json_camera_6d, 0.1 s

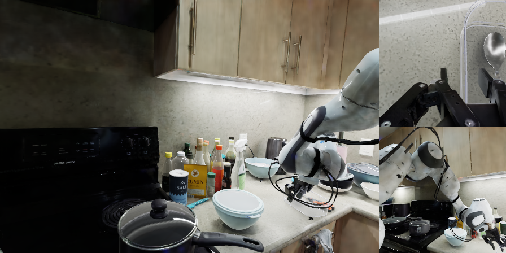R 462 315 813, -1 86 51, 96 -13 24, 44. Camera 432, 4 -99 -10
{"arm": {"position": [0.462, 0.315, 0.813], "rotation": [-0.278, -0.490, 0.826, 0.961, -0.132, 0.245], "gripper": 0.044}}

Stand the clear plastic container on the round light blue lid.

{"arm": {"position": [0.463, 0.320, 0.819], "rotation": [-0.278, -0.497, 0.822, 0.961, -0.137, 0.242], "gripper": 0.044}}
